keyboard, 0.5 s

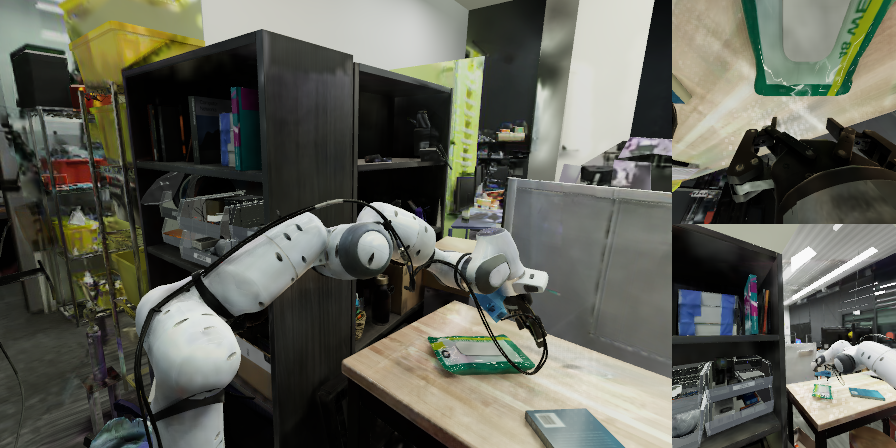R 546 535 903, 44 90 2, -4 0 100, 88. Camera 580, 0 23 97, 100 0 0

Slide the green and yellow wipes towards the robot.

> a5 f42 s3 j1
